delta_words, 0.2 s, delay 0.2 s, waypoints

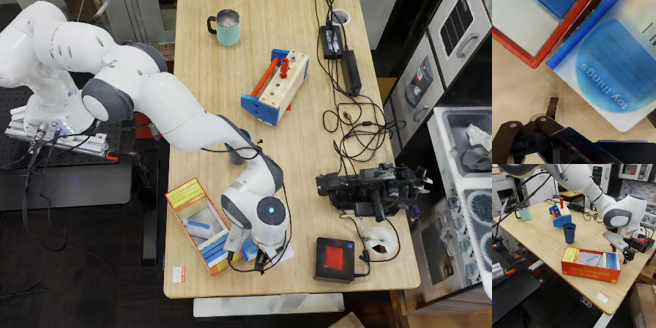R 60 1242 331, -1 100 0, 32 0 95, 88. Camera 1244, 0 89 45, 100 0 0

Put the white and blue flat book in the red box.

R left 5 ccw 3 open 1
